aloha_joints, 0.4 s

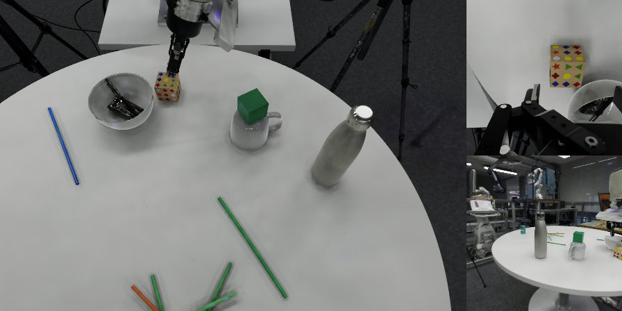R joints 4 -10 -2 -161 -33 144 125, 353 -39 121, -3 -32 -95, 100 -8 0, 84. Camera 904 100 688, -47 1 -88, 0 100 1
[0.065, -0.175, -0.039, -2.812, -0.581, 2.521, 2.187, 0.96]

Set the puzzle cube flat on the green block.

[0.023, -0.038, -0.063, -2.804, -0.720, 2.638, 2.290, 0.87]
